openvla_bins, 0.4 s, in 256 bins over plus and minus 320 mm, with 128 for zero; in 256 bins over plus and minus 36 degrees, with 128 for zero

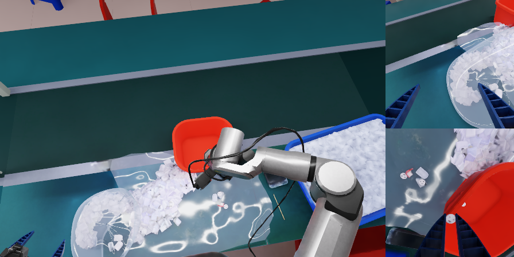R 87 151 991, -5 32 95, -70 -69 19, 15. L -465 355 837, 18 -48 86, 97 24 -7, 102. Camera 1115, 0 -43 -90

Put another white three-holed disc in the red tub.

127 120 127 129 130 134 0 128 128 128 128 128 128 255
